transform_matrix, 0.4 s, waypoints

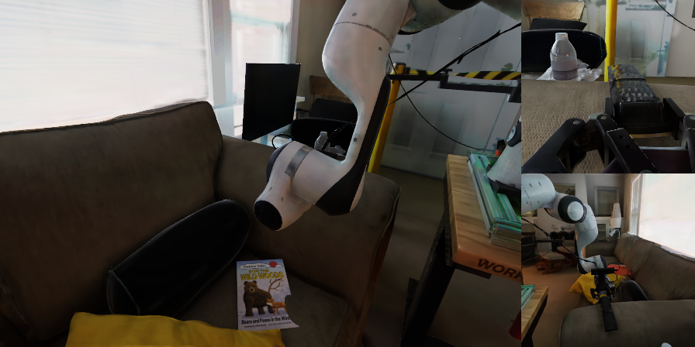R 437 96 453, -2 -100 -6, -100 2 0, 50. Camera 235 795 756, 49 -77 -41, -84 -54 1
matrix: -0.003 -1.000 -0.024 0.437 -0.063 0.024 -0.998 0.096 0.998 -0.002 -0.063 0.453; gripper: 0.050

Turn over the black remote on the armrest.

matrix: 0.007 -0.996 0.089 0.434 -0.067 -0.089 -0.994 0.097 0.998 0.001 -0.067 0.494; gripper: 0.009
